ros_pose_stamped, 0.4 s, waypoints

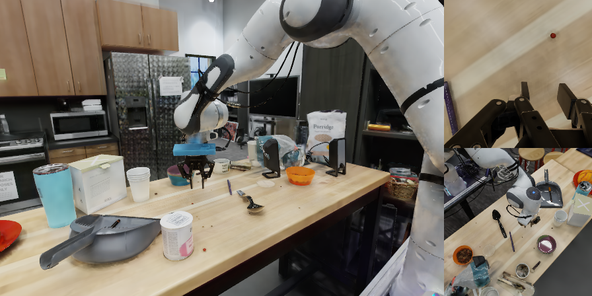R 654 100 47, -2 0 -100, 64 77 -1, 39. Camera -27 520 385, 76 -60 -24, -63 -78 -2
pose: {position: {x: 0.6542, y: 0.1004, z: 0.0473}, orientation: {x: -0.343, y: -0.939, z: 0.003, w: 0.008}}
gripper: {position: 0.0389}

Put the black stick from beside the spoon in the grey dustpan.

pose: {position: {x: 0.6516, y: 0.0331, z: 0.0550}, orientation: {x: -0.326, y: -0.945, z: 0.000, w: 0.005}}
gripper: {position: 0.0390}
